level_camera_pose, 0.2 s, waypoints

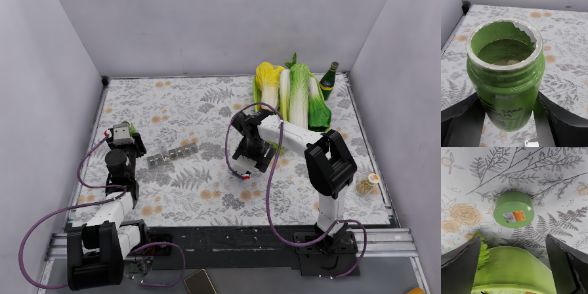R 116 892 495, 2 100 0, -88 2 48, 70. L -331 799 521, -15 8 99, 99 0 15, 49. Camera 950, -2 86 51, 100 2 0
R529723374502600500412502548070 L417700380485508599599500515049

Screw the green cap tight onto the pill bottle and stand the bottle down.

R529723373502600499410502544070 L417700380485508599599500515006
